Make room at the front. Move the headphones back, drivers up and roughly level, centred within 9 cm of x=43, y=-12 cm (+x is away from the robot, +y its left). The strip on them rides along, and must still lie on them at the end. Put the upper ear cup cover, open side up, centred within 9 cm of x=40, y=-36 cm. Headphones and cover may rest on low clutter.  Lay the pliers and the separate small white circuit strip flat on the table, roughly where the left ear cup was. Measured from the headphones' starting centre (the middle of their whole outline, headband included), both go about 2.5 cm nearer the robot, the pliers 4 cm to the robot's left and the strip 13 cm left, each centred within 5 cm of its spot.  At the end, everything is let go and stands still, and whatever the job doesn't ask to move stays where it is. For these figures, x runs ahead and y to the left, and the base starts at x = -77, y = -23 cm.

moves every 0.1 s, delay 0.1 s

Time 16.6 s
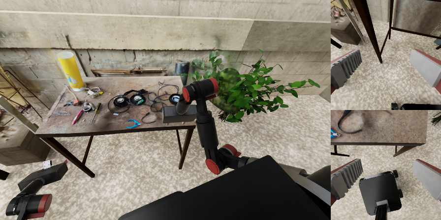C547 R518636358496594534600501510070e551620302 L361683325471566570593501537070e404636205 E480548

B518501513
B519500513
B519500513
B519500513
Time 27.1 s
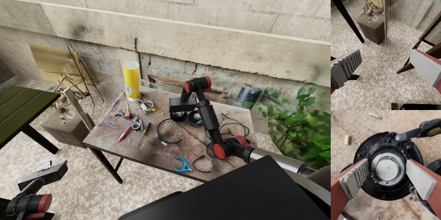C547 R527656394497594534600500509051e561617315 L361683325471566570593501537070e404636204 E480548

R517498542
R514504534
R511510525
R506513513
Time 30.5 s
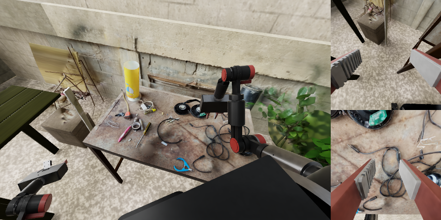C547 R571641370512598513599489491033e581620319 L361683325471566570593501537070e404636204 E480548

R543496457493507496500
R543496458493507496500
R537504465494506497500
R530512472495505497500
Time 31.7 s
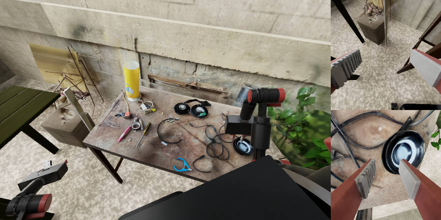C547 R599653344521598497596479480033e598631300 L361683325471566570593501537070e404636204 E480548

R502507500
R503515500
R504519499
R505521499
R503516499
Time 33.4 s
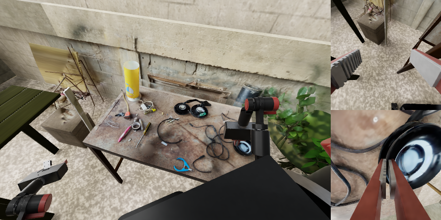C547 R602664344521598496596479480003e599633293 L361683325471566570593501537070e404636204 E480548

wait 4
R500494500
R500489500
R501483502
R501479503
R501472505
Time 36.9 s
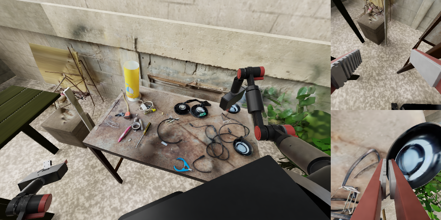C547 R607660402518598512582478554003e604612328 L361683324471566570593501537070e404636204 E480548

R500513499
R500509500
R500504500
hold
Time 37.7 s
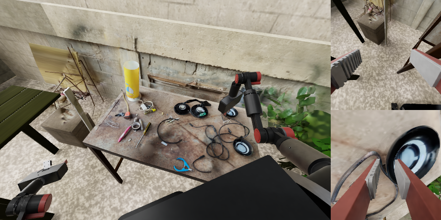C547 R607665402518598512582478554021e603614326 L361683324471566570593501537070e404636204 E480548

hold
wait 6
R498493499
R497487498
R494474496
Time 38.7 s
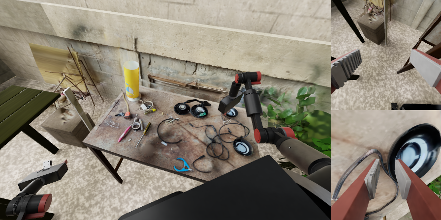C547 R607664401518598512582479554021e603613327 L361683324471566570593501537070e404636204 E480548

R490462493
R482464485
R476469478
R468481468499499502514
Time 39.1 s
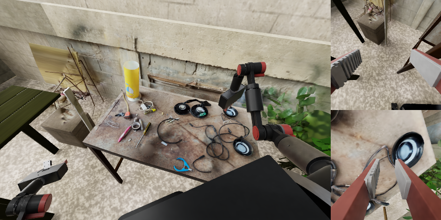C547 R600649396517598512582479553021e601612328 L361683324471566570593501537070e404636204 E480548

R462491461497499504514
R460498459497499504506
R460500458498499503500
R460500458498499503500
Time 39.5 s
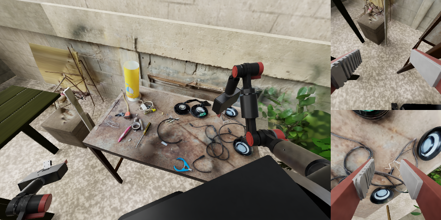C547 R584646380513599509582484555035e595617324 L361683324471566570593501537070e404636204 E480548

R459500458498499503500
R459500458498499503500
R459499457498499503500
R459499457498499503500
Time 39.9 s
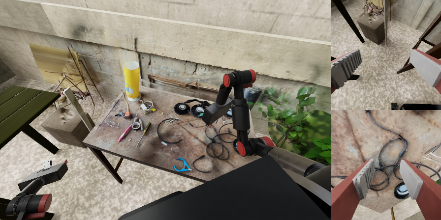C547 R566646361508599507582490556035e585623316 L361683324471566570593501537070e404636204 E480548

R458500458498499503500
R458500458498499502500
R459499457498498502500
R460499458498498503500
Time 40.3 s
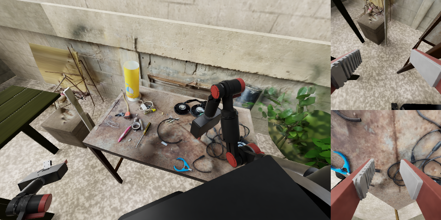C547 R549646342504600504582494557035e573626307 L361683324471566570593501537070e404636204 E480548

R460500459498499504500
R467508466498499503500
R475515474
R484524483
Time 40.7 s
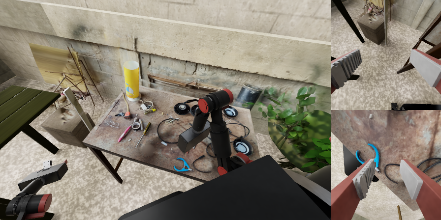C547 R533648326500600501581499559035e563628296 L361683324471566570593501537070e404636204 E480548

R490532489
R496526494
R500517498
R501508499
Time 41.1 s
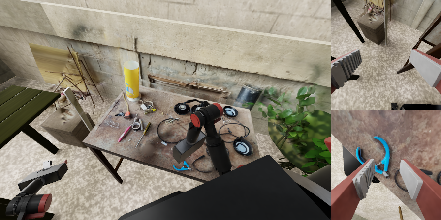C547 R530659322500600501581500559035e565632286 L361683324471566570593501537070e404636204 E480548

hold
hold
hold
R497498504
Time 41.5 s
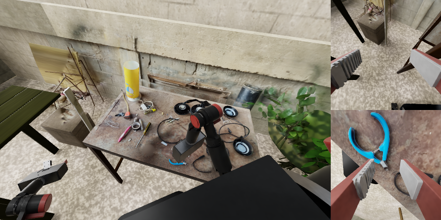C547 R529660323500600501581499559035e565632285 L361683324471566570593501537070e404636204 E480548

R494497508
R489497515500501501500
R485496520
R490501513
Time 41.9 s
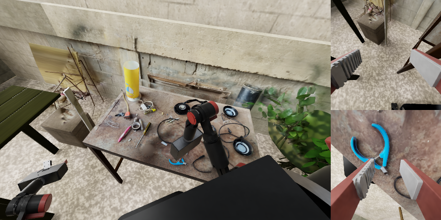C547 R527660327500600500581500558035e563631288 L361683324471566570593501537070e404636204 E480548

R496508505
R499506501
hold
hold
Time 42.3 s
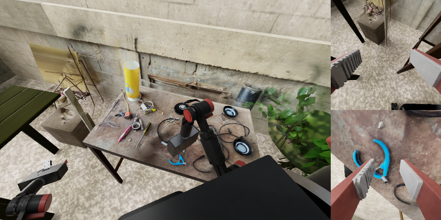C547 R524661330499600501581500558035e562630289 L361683324471566570593501537070e404636204 E480548

hold
R500505500
R499511501500501500500
R500515501
R500516502
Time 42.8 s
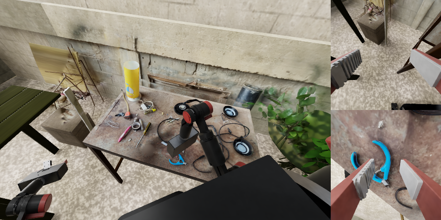C547 R524664330499600501582500558035e563630288 L361683324471566570593501537070e404636204 E480548

R500512501
R500509500
R500504500500500500464
R500500499500500500464
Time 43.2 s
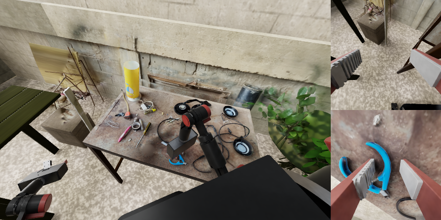C547 R524669330499600501582500557030e564631286 L361683324471566570593501537070e404636204 E480548

R500500500500500500475
R500500500500500500487
R500500500500500500490
R500499500500500500490
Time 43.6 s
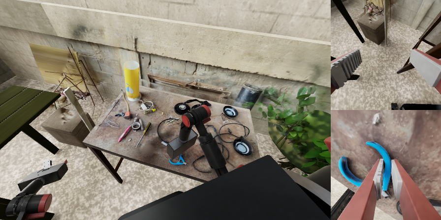C547 R524669330499600501582500557011e564631286 L361683324471566570593501537070e404636204 E480548

R500499500499500500490
R500491500
R500482500
R500480501
R500480500
R500488500
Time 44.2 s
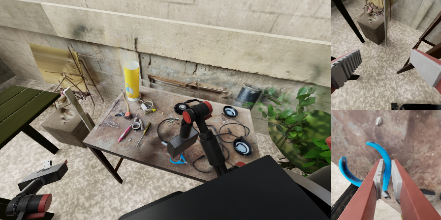C547 R524664330500600500582500557011e563630289 L361683324471566570593501537070e404636204 E480548

R500496501
hold
hold
R501500508
R502500516
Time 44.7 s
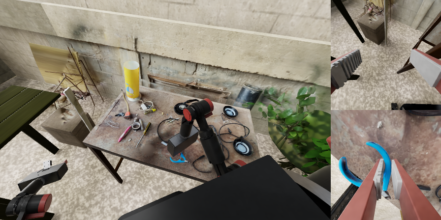C547 R524661330500600500582500557010e562629291 L361683324471566570593501537070e404636204 E480548

R504499532
R506498545
R507497551
R507497554
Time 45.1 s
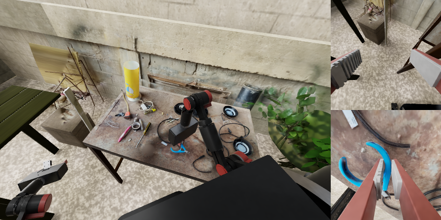C547 R526661345500600500582500557010e562626301 L361683324471566570593501537070e404636204 E480548

R507497554
R507497554
R505504545
R504510536
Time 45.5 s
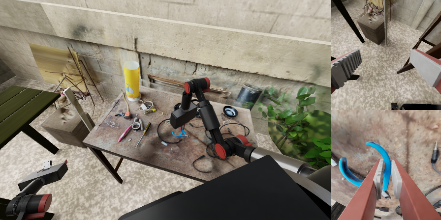C547 R529661369500600500582500557010e562618315 L361683324471566570593501537070e404636204 E480548

R502514519
R501517504
R501515500
R500510499
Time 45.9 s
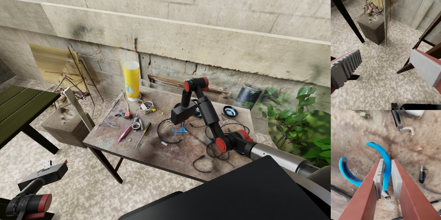C547 R530667376500600501582500557010e563616319 L361683324471566570593501537070e404636204 E480548

R500504500
hold
R500500500500500500518
R499500500500500500518
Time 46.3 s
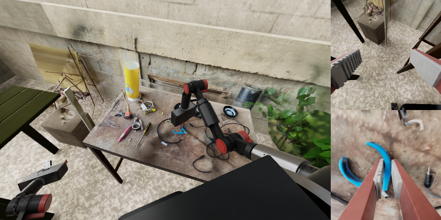C547 R530670376500600500582500557013e564617318 L361683324471566570593501537070e404636204 E480548

R499499500500500500512
hold
hold
hold
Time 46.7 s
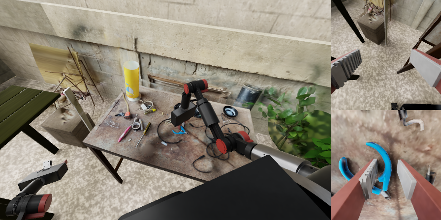C547 R530670376500600500582500557028e564616318 L361683324471566570593501537070e404636204 E480548

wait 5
R500492499
R500485499
R494475494500501500500
R488466488500502500500
R487477487500514500524
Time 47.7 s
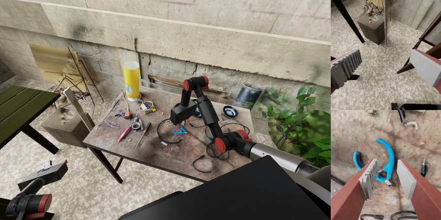C547 R528662373500600499583500556028e562615318 L361683324471566570593501537070e404636204 E480548

R488490487500526500524
R484495483500527500515
R480497478500527500500
R478497476500528500500
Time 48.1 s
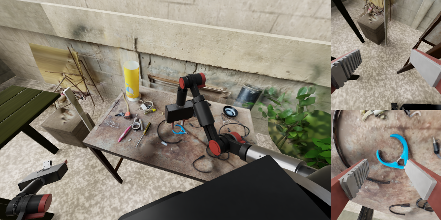C547 R522656367500600500597500522052e554614314 L361683324471566570593501537070e404636204 E480548

R477497475500528500500
R476497475500528500500
R477498475500528500500
R480499479500527500500
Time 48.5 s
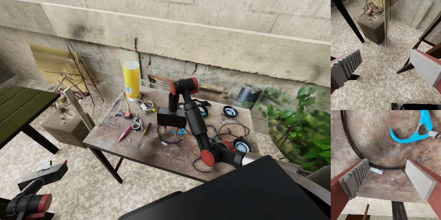C547 R512656356500600500597500477052e545614305 L361683324471566570593501537070e404636204 E480548

R483500482500527500500
R485508484500518500500
R487517485500509500500
R493518492500505500500
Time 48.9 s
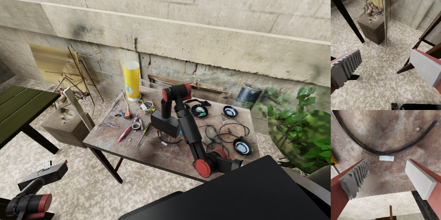C547 R505658348500600501585501447052e539614296 L361683324471566570593501537070e404636204 E480548

R498517497
R500509499
hold
hold
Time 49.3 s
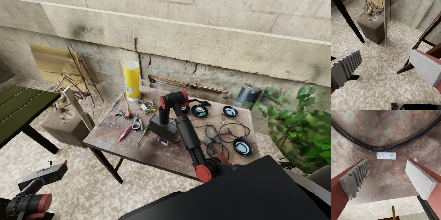C547 R503664346500600500583500445052e539615293 L361683324471566570593501537070e404636204 E480548

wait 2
R499504501
R499509502
R500511502
R500512502
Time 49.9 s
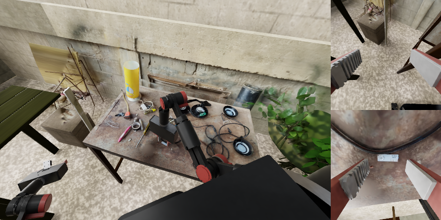C547 R503666347500600501583500445052e540615293 L361683324471566570593501537070e404636204 E480548

R500510501
R500507500
R500503500
hold
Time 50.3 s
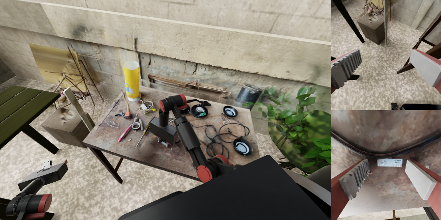C547 R503669348500600501583500445052e540616292 L361683324471566570593501537070e404636204 E480548

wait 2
R502503499500501500491
R503506498500501500491
R502503499500500500460
R501502499500499500460
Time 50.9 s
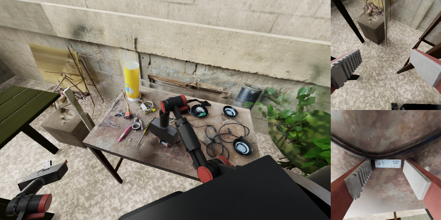C547 R504670347500600501582500443040e541617292 L361683324471566570593501537070e404636204 E480548

R501502498499499500465
R501500499499500500477
R501500499500500500487
hold
